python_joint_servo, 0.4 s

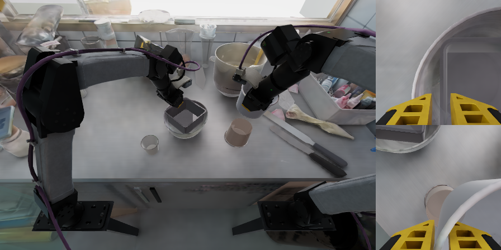R joints 21 83 76 -62 -8 -29, 294 -199 207, 29 27 -92, 78 -62 7, 8. L joints -35 122 101 -48 4 8, 401 43 107, 26 -28 -92, -69 -72 2, 12. Camera -75 1 568, 61 -1 -79, 0 -100 1
right.servo_j([0.373, 1.446, 1.334, -1.075, -0.145, -0.512])
right.gripper.move(0.008)
left.servo_j([-0.615, 2.121, 1.771, -0.831, 0.077, 0.137])
left.gripper.move(0.012)

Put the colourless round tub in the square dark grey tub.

right.servo_j([0.479, 1.527, 1.421, -1.087, -0.120, -0.454])
right.gripper.move(0.003)
left.servo_j([-0.585, 1.891, 1.609, -0.843, 0.059, 0.109])
left.gripper.move(0.011)
